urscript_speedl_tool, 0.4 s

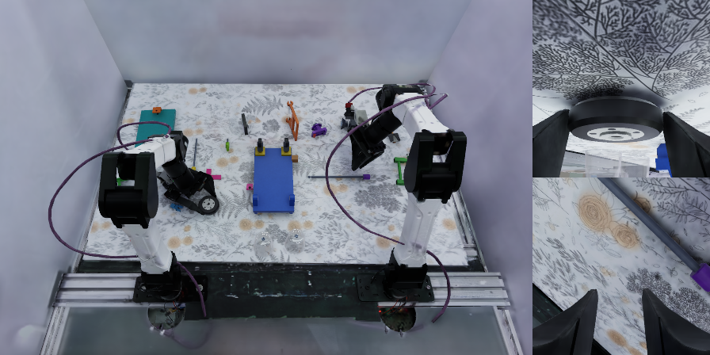R 268 846 542, -50 86 -10, 74 48 47, 31. L -198 922 449, 22 97 -14, 52 1 86, 63. Camera 937, -1 86 50, 100 1 0

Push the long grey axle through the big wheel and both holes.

speedl(in_tool([0.003, -0.004, 0.007, 0.16, 0.21, -0.65]), a=5) # right
rq_move(166) # right
speedl(in_tool([0.000, 0.000, 0.000, 0.00, 0.00, 0.00]), a=5) # left
rq_move(191) # left
